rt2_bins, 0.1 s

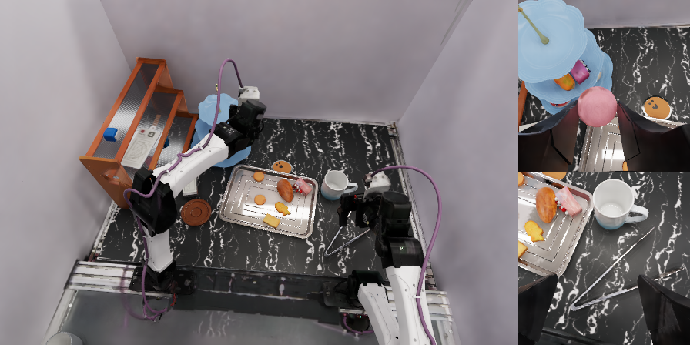R 215 -271 207, 82 18 -53, 22 -98 0, 91. L 462 89 263, 89 10 -45, 7 -99 -7, 44. Camera -198 8 973, 56 2 -83, 7 -100 2

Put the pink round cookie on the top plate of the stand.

0 128 128 128 128 128 128 0 143 130 128 129 120 147 144
